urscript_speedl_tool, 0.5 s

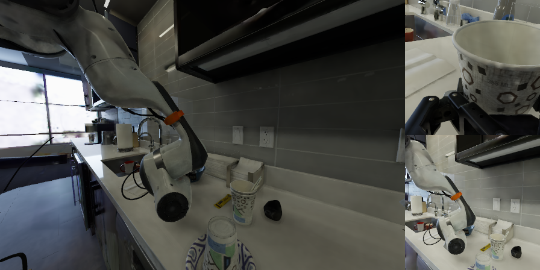R -108 249 599, -13 18 97, 98 -9 15, 73. Camera 340, 0 10 100, 100 0 0

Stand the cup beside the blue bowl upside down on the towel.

speedl(in_tool([0.060, -0.099, 0.091, 0.23, 0.06, -0.38]), a=5)
rq_move(46)
